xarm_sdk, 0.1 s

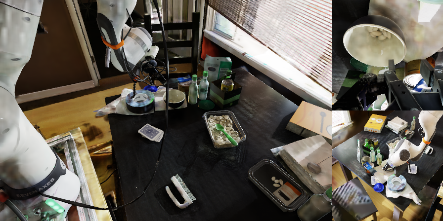R 566 306 116, 51 -21 -83, 16 98 -15, 41. Camera 163 -396 631, 38 66 -65, 85 -52 -2
arm.set_servo_cartesian([566.0, 305.8, 115.5, -169.8, 32.2, 176.3])
arm.set_gripper_position(400)

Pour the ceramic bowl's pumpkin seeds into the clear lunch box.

arm.set_servo_cartesian([572.0, 306.7, 117.6, -169.4, 33.3, 176.3])
arm.set_gripper_position(407)
